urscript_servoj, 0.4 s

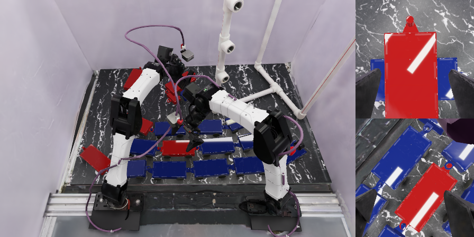R joints 43 115 100 -69 -57 -82, 208 59 165, -53 64 -55, 77 63 -1, 91. L joints -19 137 125 -31 24 22, 565 56 135, 51 -60 -62, -77 -64 -1, 92. Camera -175 15 939, 53 6 -84, 4 -100 -5
servoj([0.7521, 2.0055, 1.7379, -1.2011, -0.9898, -1.4337]) # right
rq_move(2) # right
servoj([-0.3280, 2.3867, 2.1856, -0.5437, 0.4152, 0.3810]) # left
rq_move(0) # left

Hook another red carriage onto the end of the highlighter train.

rq_move(0) # right
servoj([-0.3237, 2.4209, 2.1921, -0.5459, 0.4001, 0.3777]) # left
